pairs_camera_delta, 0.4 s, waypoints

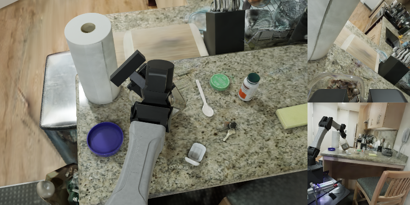R 14 -52 786, -13 -47 87, 72 -65 -24, 4. Camera 817, 1 -56 -83

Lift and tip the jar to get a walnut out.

position x=-17 y=-21 z=-14 rotation rx=+16.8 ry=+9.0 rz=-22.1 grip=-4
